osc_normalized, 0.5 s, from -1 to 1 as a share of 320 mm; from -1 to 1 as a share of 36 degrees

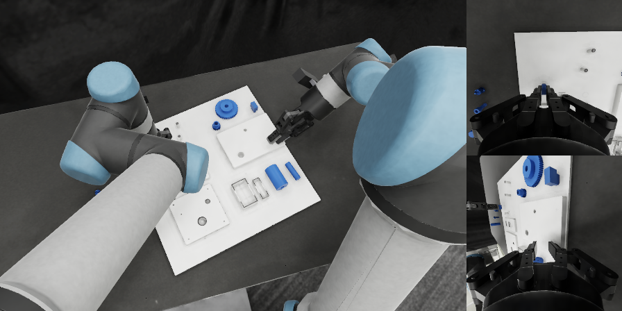R 509 -231 44, -14 73 -67, 13 -66 -74, 26. L 542 84 53, 0 0 -100, 16 -99 0, 9. Camera 161 -8 774, 41 -13 -90, -28 -96 0

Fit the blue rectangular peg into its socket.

[0.000, 0.000, 0.000, 0.000, 0.000, 0.000, 0.38, -0.144, -0.066, 0.005, 0.001, 0.002, 0.018, 0.99]
